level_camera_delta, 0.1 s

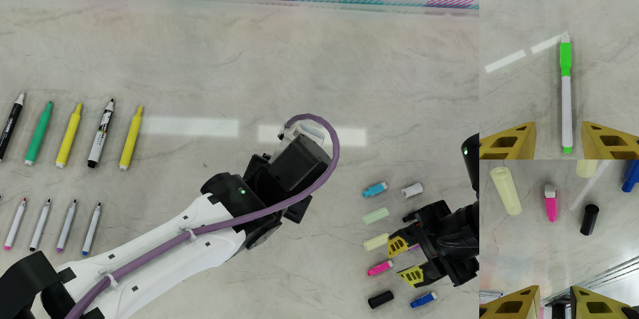R 227 656 92, -47 86 -20, 39 0 -92, 21. L 78 703 234, 28 82 50, 88 -1 -47, 31. Camera 755, 0 94 35, 100 0 0

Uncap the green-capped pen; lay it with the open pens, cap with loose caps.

R500500500500500500499 L508506499503499501501
